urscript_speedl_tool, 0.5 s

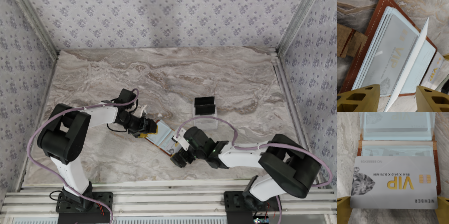R 44 943 370, -50 77 39, 61 -1 79, 84. L -73 931 431, 69 72 -8, 72 -69 -6, 34. Camera 970, -1 87 50, 100 1 0

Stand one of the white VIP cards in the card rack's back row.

speedl(in_tool([0.023, 0.009, 0.005, 0.01, 0.00, 0.00]), a=5) # right
rq_move(32) # right
speedl(in_tool([-0.018, 0.076, 0.029, 0.00, -0.03, 0.03]), a=5) # left
rq_move(140) # left
